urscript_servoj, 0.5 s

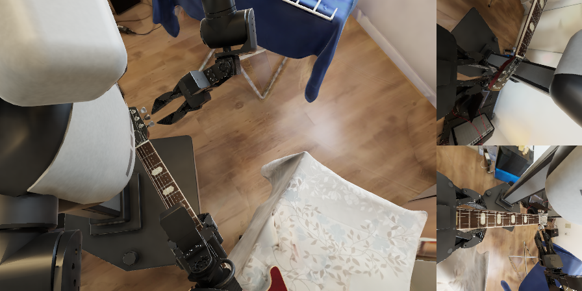R joints 8 -96 18 -147 -19 16 52, 176 -176 28, -21 45 -87, 90 44 1, 51. L joints 89 139 38 -103 37 -23 -66, 111 138 -36, -84 -22 -50, -40 86 31, 24. Camera 241 -220 749, 4 30 -95, 99 -13 0
servoj([0.1476, -1.6794, 0.3204, -2.5729, -0.3238, 0.2770, 0.9115]) # right
rq_move(114) # right
servoj([1.5460, 2.4333, 0.6549, -1.7896, 0.6489, -0.4080, -1.1440]) # left
rq_move(188) # left

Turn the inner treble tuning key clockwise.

rq_move(226) # right
servoj([1.5494, 2.6541, 0.6688, -1.7204, 0.9034, -0.0631, -1.3203]) # left
rq_move(189) # left
